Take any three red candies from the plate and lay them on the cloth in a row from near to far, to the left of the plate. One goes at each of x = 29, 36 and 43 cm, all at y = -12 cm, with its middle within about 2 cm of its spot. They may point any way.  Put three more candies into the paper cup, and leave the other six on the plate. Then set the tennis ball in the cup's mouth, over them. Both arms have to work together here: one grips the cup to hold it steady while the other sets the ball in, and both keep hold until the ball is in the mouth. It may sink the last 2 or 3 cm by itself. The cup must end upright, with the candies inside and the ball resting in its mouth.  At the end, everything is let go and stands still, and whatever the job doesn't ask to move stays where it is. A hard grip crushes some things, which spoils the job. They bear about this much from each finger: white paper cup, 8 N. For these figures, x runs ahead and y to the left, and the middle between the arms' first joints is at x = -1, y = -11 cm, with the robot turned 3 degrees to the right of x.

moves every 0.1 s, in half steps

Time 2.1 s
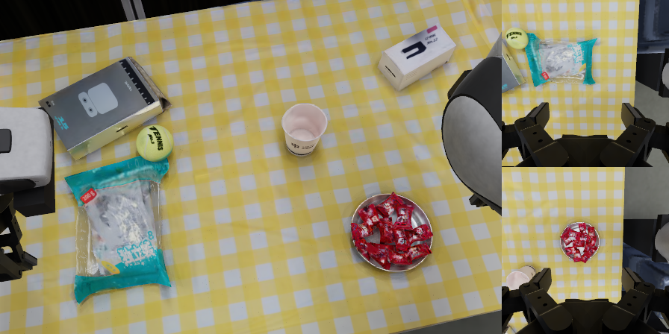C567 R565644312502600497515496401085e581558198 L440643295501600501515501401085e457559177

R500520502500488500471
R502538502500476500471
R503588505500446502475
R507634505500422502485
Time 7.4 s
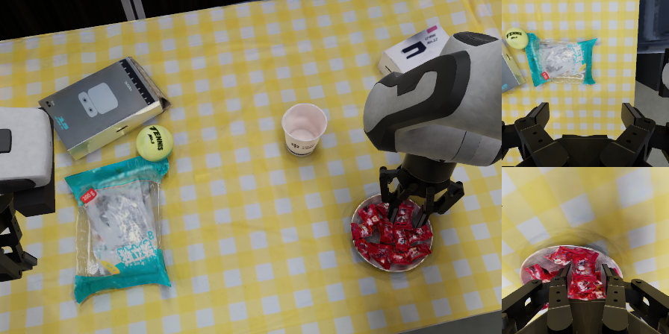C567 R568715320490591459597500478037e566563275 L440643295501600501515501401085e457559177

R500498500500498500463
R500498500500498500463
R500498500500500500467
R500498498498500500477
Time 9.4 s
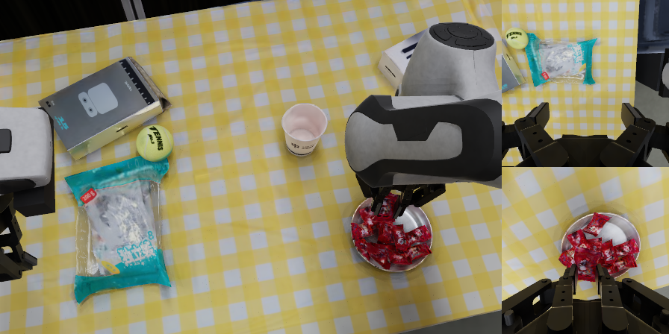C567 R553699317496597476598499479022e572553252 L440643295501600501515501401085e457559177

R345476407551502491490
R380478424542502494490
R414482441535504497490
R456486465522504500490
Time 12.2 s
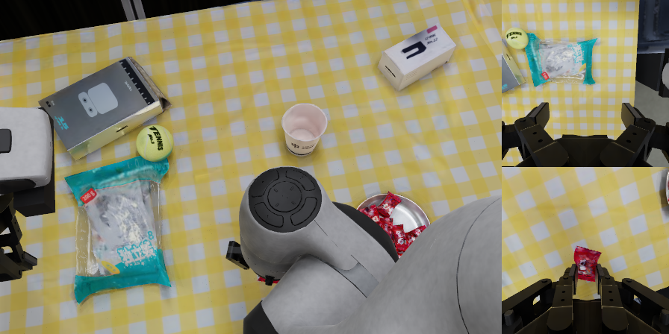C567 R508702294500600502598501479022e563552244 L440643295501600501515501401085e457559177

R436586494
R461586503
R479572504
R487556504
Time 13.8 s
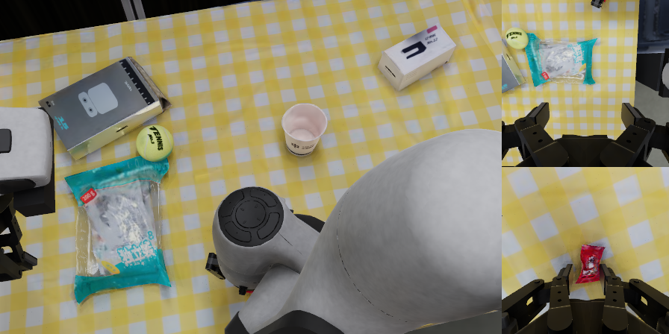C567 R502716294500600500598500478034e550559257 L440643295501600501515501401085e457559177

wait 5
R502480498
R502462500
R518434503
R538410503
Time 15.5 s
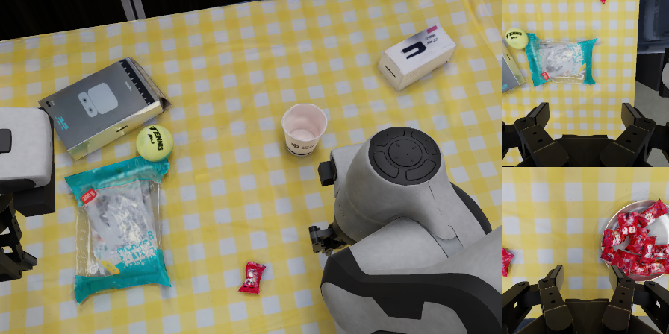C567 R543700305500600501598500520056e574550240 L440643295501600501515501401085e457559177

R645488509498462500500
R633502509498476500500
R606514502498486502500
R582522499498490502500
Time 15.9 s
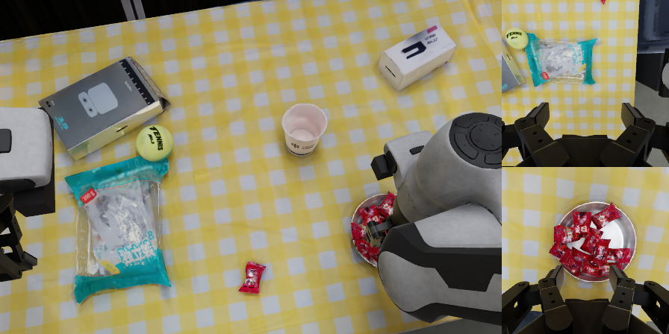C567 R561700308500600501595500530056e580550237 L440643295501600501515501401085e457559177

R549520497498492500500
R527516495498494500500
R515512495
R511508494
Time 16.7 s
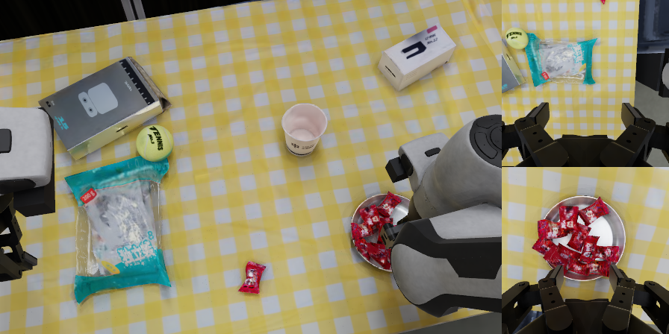C567 R566702308500600500594500533056e580550240 L440643295501600501515501401085e457559177

R503502496
hold
hold
R496500499
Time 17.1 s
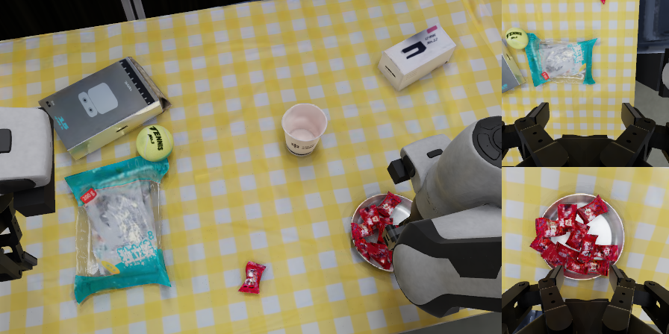C567 R567703308500600500594500533056e580550240 L440643295501600501515501401085e457559177

hold
hold
hold
hold
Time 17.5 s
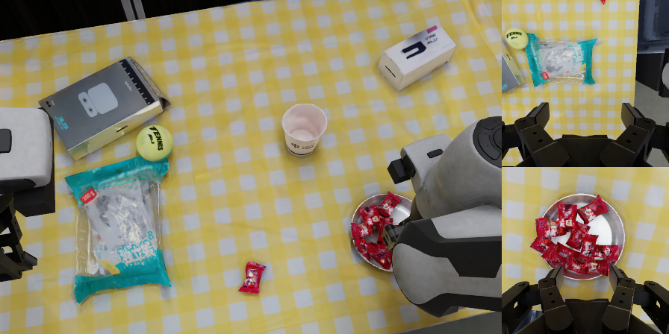C567 R566703308500600500594500533056e580550240 L440643295501600501515501401085e457559177

hold
hold
hold
hold
R490506512488500500475
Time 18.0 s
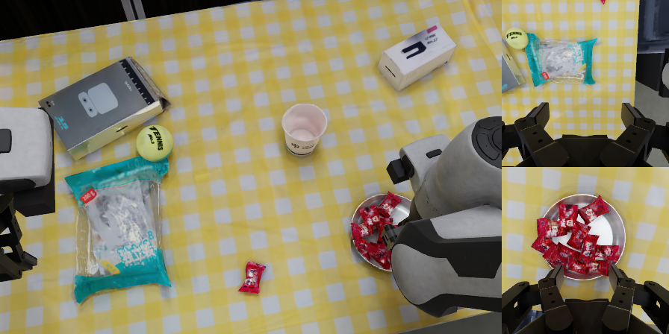C567 R566703308500600500594501533054e579551241 L440643295501600501515501401085e457559177

R479512526474500499475
R462520548454500497479
R450528570440498497489
R450534582434498496500
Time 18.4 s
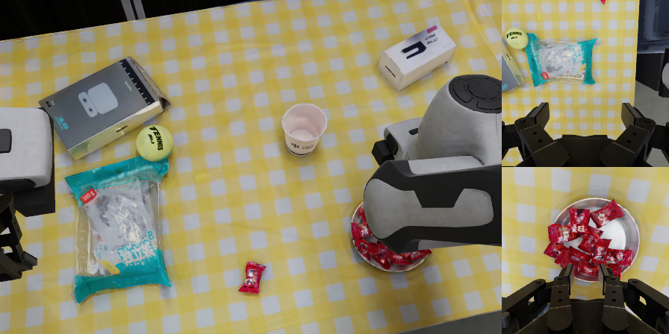C567 R560703311497598480595509531031e574552250 L440643295501600501515501401085e457559177

R453542587434496494500
R469542567452496493500
R481536547469496494500
R491526527483498495500
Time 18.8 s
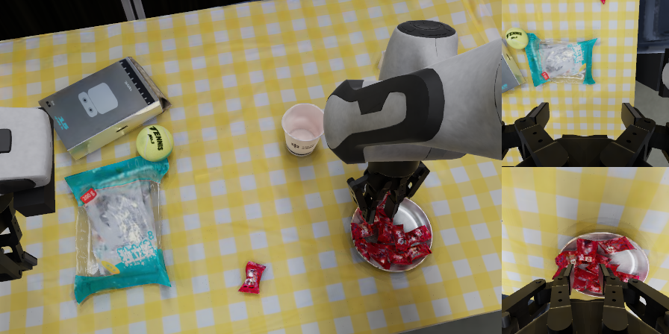C567 R555709320500591460595514529031e563560268 L440643295501600501515501401085e457559177

R495512515488498498500
R496500511492498499500
R496496509494500499500
R497496507
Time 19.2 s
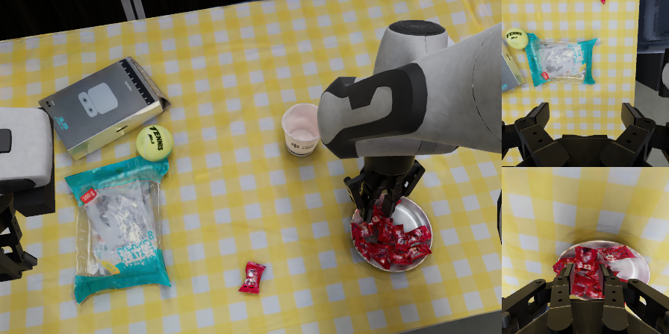C567 R555711321500591458595514530031e562562272 L440643295501600501515501401085e457559177

R497498506
R497500506
R499502506
R499506508
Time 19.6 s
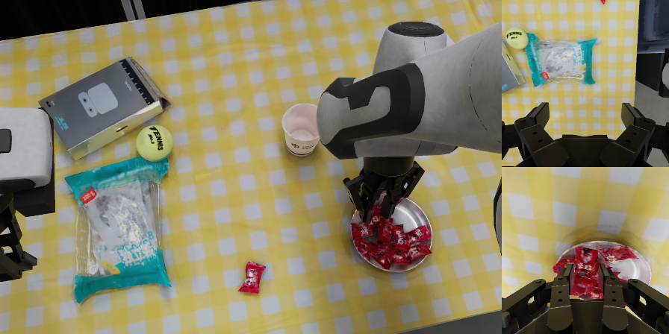C567 R555711320500590457595514529031e561562272 L440643295501600501515501401085e457559177

R499510508
R498512510
R498514510
R500514508
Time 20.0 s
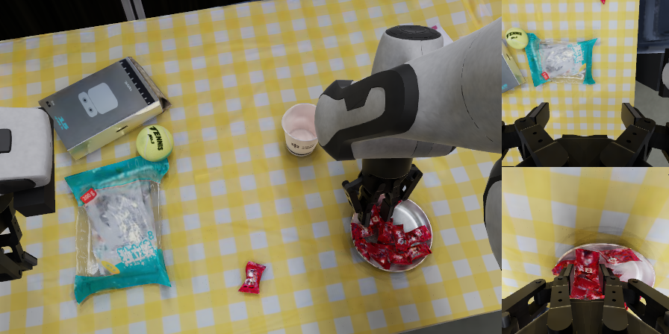C567 R555713320500590456595514529031e560563273 L440643295501600501515501401085e457559177

R503514507
R502510509
R502506511
R500502510
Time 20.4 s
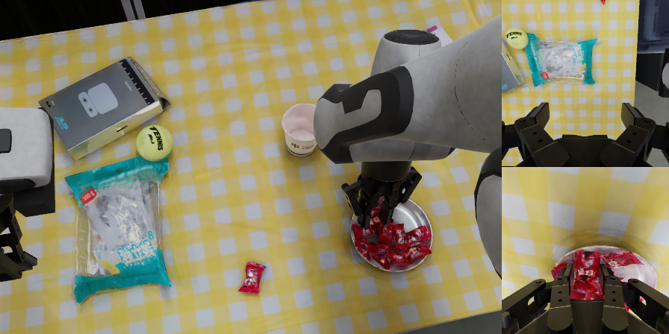C567 R555715319500590456595514529031e560564274 L440643295501600501515501401085e457559177

R500500510
R500500510
R500500510
R500500510
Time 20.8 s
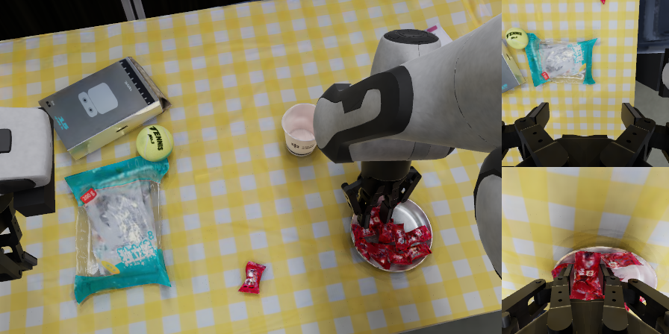C567 R555715320500590456595514529031e560564275 L440643295501600501515501401085e457559177

R500500508
R501500506
hold
hold
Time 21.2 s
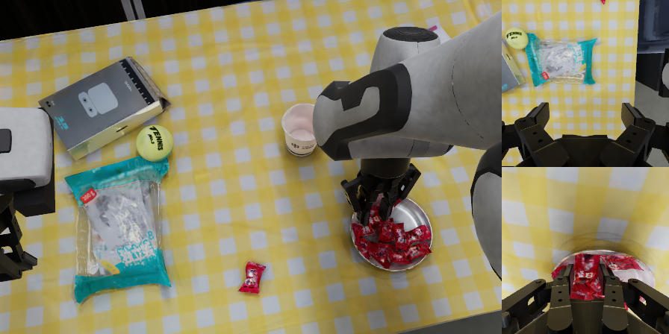C567 R555715321501590456595514529031e560564275 L440643295501600501515501401085e457559177

hold
hold
hold
hold
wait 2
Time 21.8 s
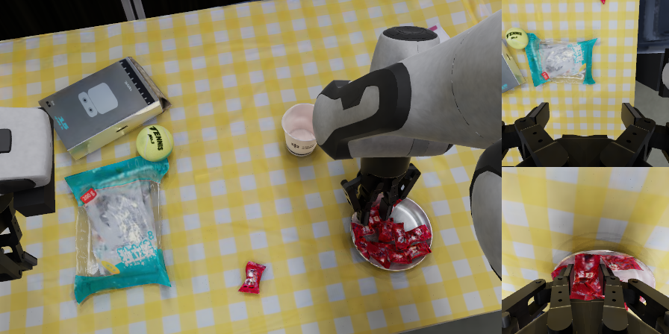C567 R555715321501590456595514529031e560565275 L440643295501600501515501401085e457559177

hold
hold
hold
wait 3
R500498498500498500469
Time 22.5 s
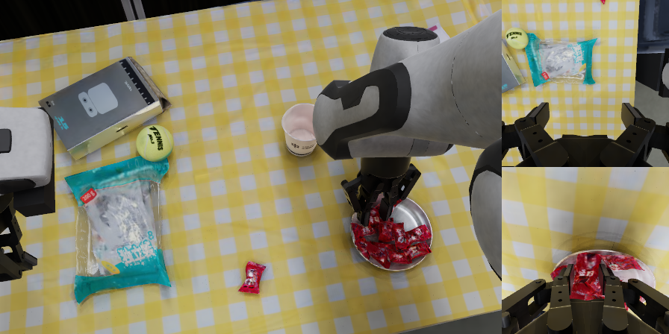C567 R555715321501590456595514529029e559565275 L440643295501600501515501401085e457559177

R500498498500498500469
R500498500500500500473
R502498500500500500482
R502498500500500500485
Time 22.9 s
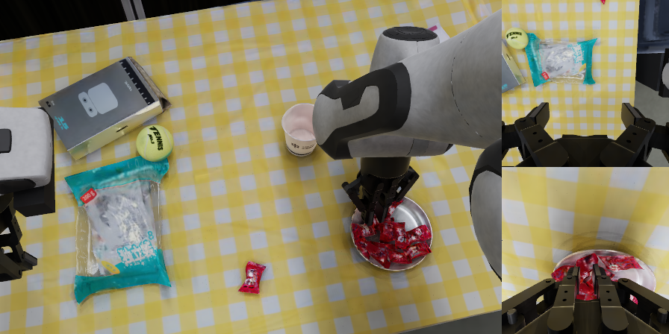C567 R555715321501590456595514529015e560565275 L440643295501600501515501401085e457559177

R502498500500500500485
R502498500500500500485
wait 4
R500484500
R500468500
R496436499509512498490
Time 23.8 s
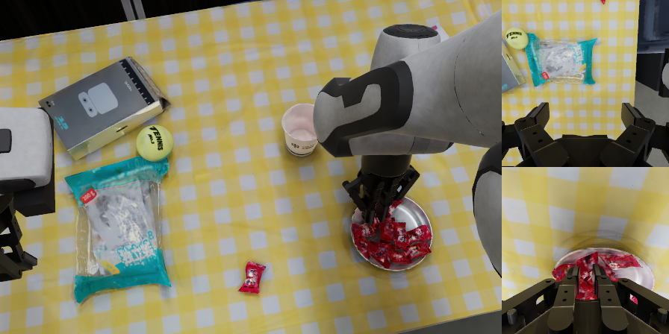C567 R555713321500589455595514529015e560563274 L440643295501600501515501401085e457559177

R494406499520524494490
R470402486533546488490
R445408467543562486490
R410430448554578484490
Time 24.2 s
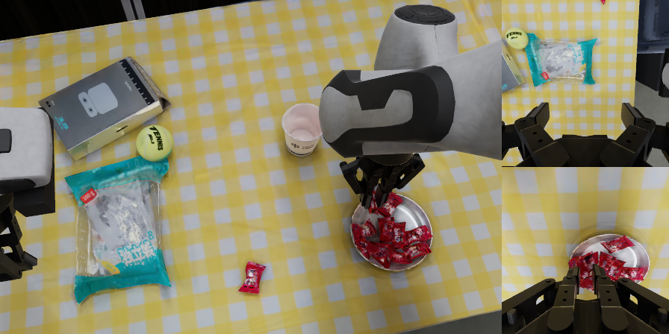C567 R551701323498595469599505510015e566557262 L440643295501600501515501401085e457559177

R387450432563586481490
R395466431554576486490
R412476438547564491490e534478407
R445484455531544496490
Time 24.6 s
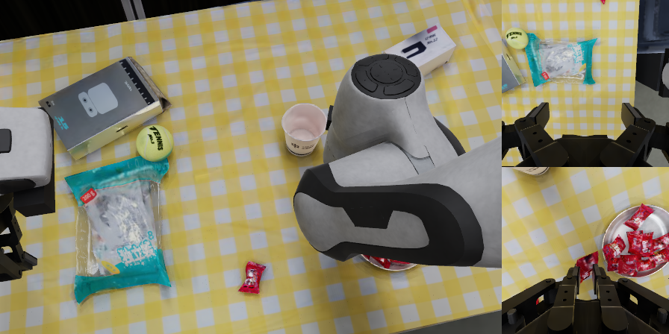C567 R536696316501600494597498477015e571552247 L440643295501600501515501401085e457559177

R477492473518526501490
R494496487510516502490
R501500494507510503490
R501500494506506503490
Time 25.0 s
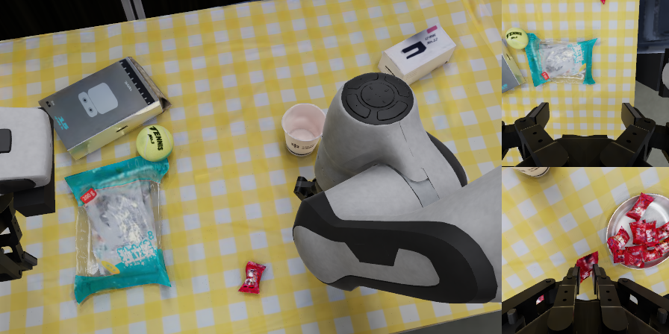C567 R534695315501600498595499470015e572551243 L440643295501600501515501401085e457559177

R501502494506506503490
R501502492504504501490
R501500494
R499498496
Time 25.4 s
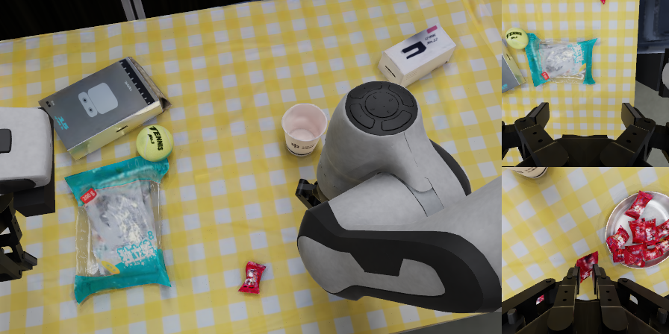C567 R534695314500600500595499468015e572551243 L440643295501600501515501401085e457559177

hold
hold
hold
hold
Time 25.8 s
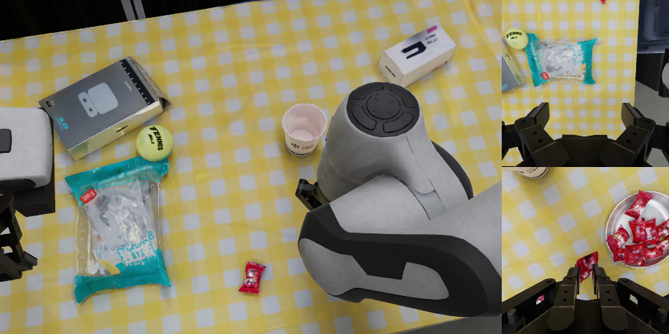C567 R534695314500600500595500468015e573551242 L440643295501600501515501401085e457559177

hold
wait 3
R482506501
R462512499
R411524497
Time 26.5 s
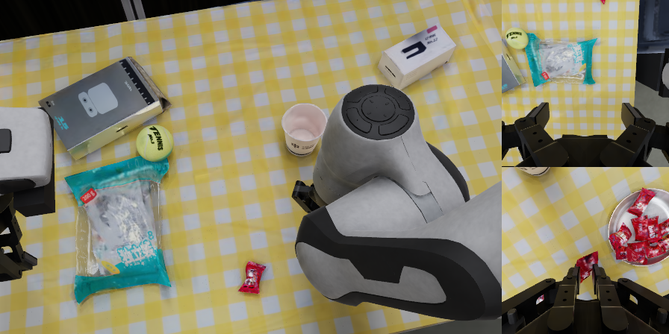C567 R532695313500600500595500468015e572551243 L440643295501600501515501401085e457559177

R366536497
R336546497
R323556497
R351570502
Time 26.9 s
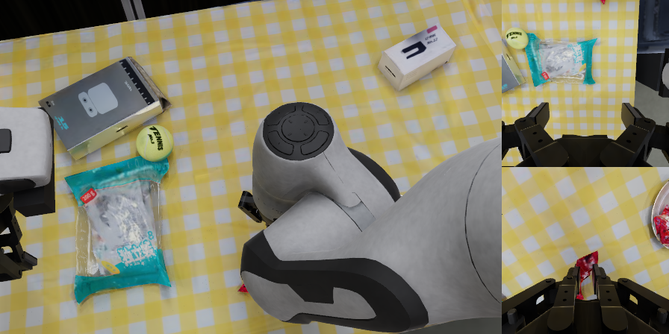C567 R511698311500600502595500469015e562553249 L440643295501600501515501401085e457559177

R380582508
R424588514
R452590515
R473576511
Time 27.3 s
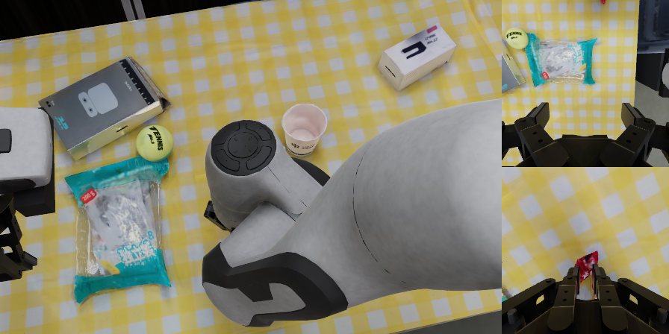C567 R501709311501600501595499469015e551558257 L440643295501600501515501401085e457559177

R481560505
R483538503
R483522503
R483512503497504504515
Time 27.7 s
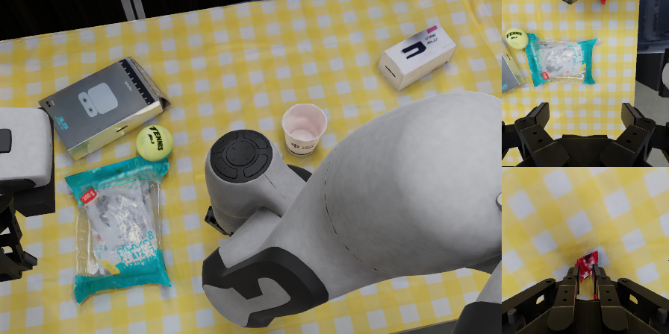C567 R501714311502600501595499469015e547561261 L440643295501600501515501401085e457559177

R483508503497504504515
R485508501497502504515
R491508502500500502513
R498506502
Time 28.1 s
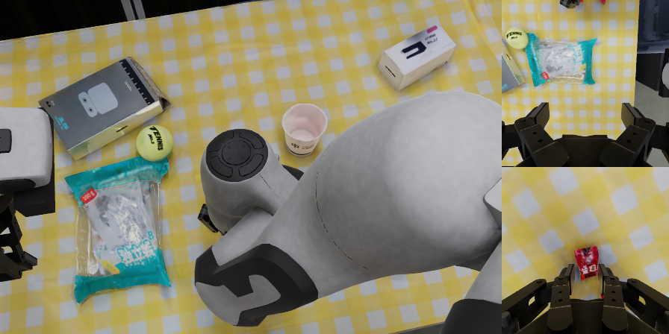C567 R498715311500600500594500467030e546562262 L440643295501600501515501401085e457559177

R502504502
hold
hold
hold
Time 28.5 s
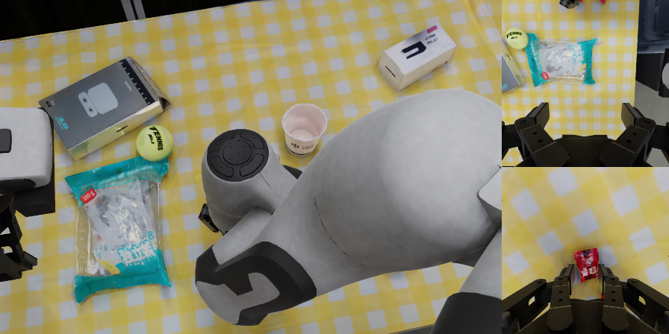C567 R499715312500600500594500467030e546562263 L440643295501600501515501401085e457559177

hold
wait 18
R504480499
R504460499
R527434499
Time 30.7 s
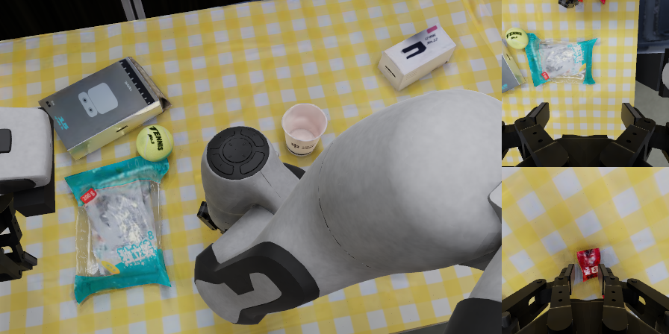C567 R498713312499600501595501468030e548561261 L440643295501600501515501401085e457559177

R551416500
R597424504493538495526
R635440509490576490526
R659458510486606487522
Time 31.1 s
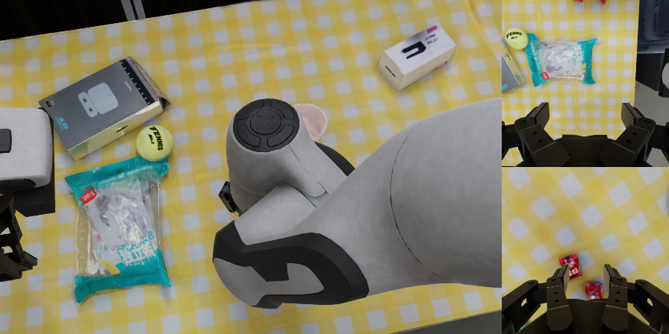C567 R510703314502600498586497450048e557556255 L440643295501600501515501401085e457559177

R664470507484620487513
R658476504484620489500
R650478502486618489500
R638490502489584492500
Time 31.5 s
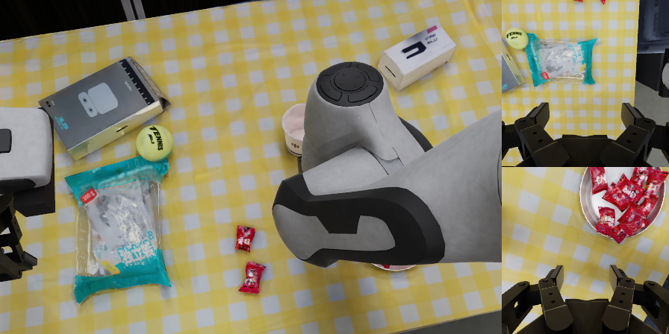C567 R535700317505599490545489411056e566553251 L440643295501600501515501401085e457559177

R626502500493552497500
R600514497496526499500
R580522497496514499500
R547518499
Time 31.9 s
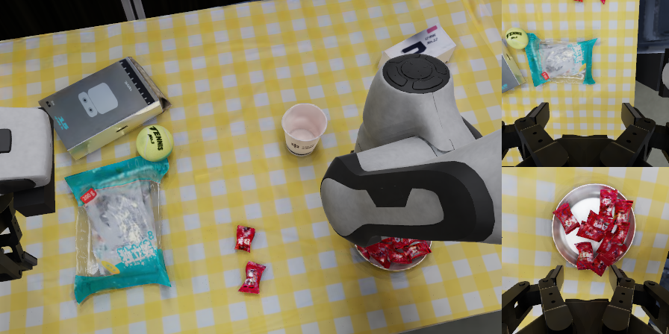C567 R550701317504599486530486406056e571552251 L440643295501600501515501401085e457559177

R524512501
R511510504
R507508503
R507508505
R507508503
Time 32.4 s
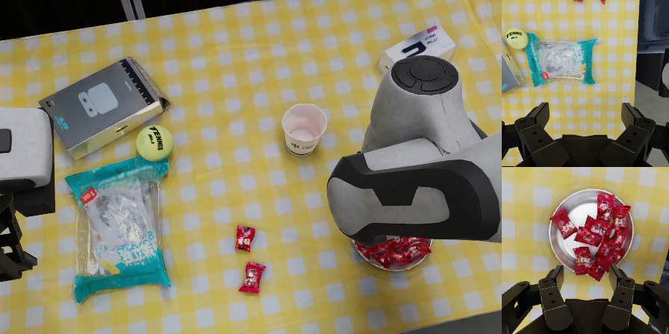C567 R551702317503599486530486406056e571552251 L440643295501600501515501401085e457559177

R507508503
R506508503
R504506503
hold
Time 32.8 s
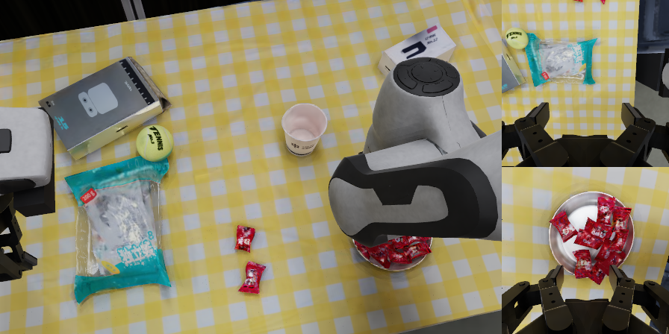C567 R552703317504599486529486405056e571553252 L440643295501600501515501401085e457559177

hold
hold
R498498502
R498498502
R498498502
R498498502
R498498502
R498498502
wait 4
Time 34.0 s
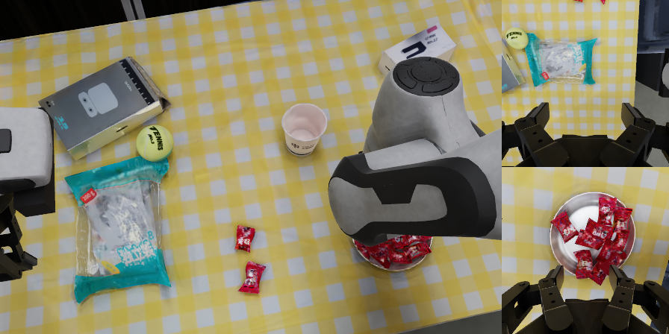C567 R552703317504599487529486405056e570553252 L440643295501600501515501401085e457559177

R502516498509488504479
R504534499521478508479
R507544495523476508483
R509548485519478508493
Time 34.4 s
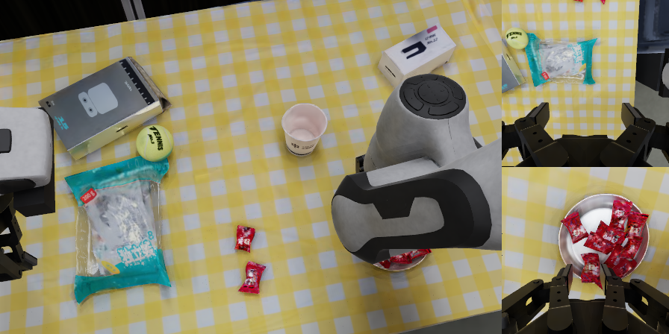C567 R553706319501600496539496408035e569553254 L440643295501600501515501401085e457559177

R507538483511488504500
R504528489507494503500
R500522492
R495520493
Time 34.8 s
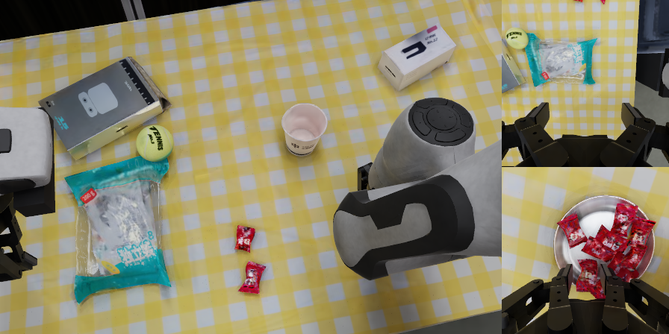C567 R554710318500600500543500410035e567554257 L440643295501600501515501401085e457559177

R495520493
R497522493
R499522494
R501522494
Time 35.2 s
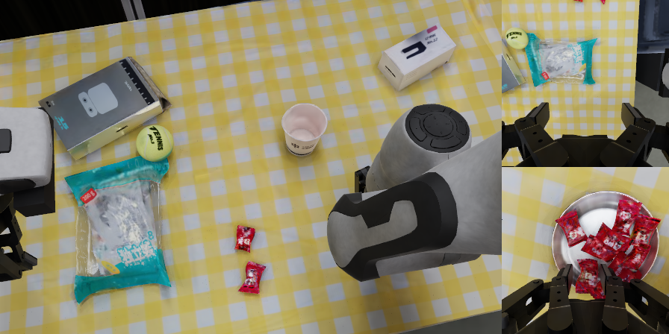C567 R553712318500600500543500410035e565555259 L440643295501600501515501401085e457559177

R501522492
R504520491
R505514493
R505510495
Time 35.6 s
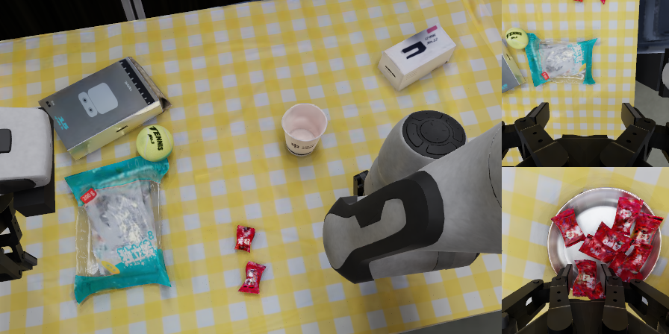C567 R553715317500600500543500410035e564556261 L440643295501600501515501401085e457559177

R505506497
R503504496
R503504496
R503504496
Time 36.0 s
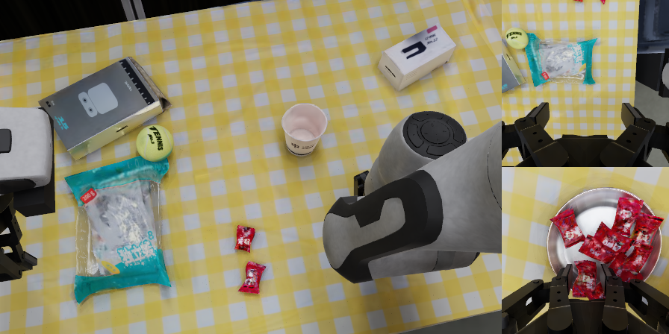C567 R553715317500600500543500410035e564556261 L440643295501600501515501401085e457559177

R503504496
R503502496
R503502496
hold
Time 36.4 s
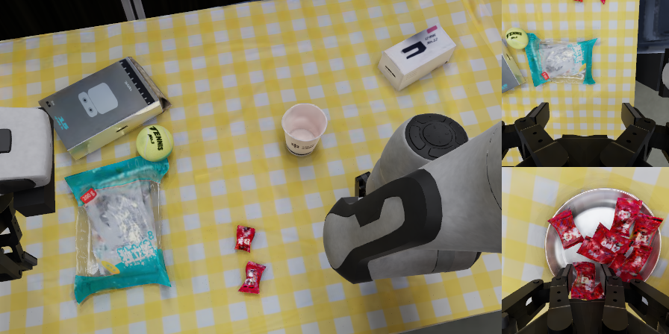C567 R554715316500600500543500410035e564557262 L440643295501600501515501401085e457559177

hold
hold
hold
hold
R498498500500500500465
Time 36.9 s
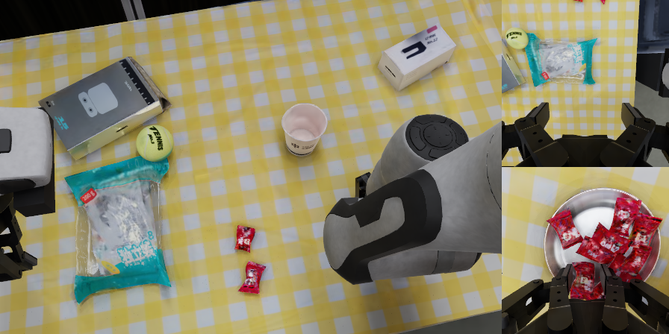C567 R554715316500600500543500410033e564557262 L440643295501600501515501401085e457559177

R498498500500500500465
R498498500500500500469
R498498500500500500479
R498498500500500500479
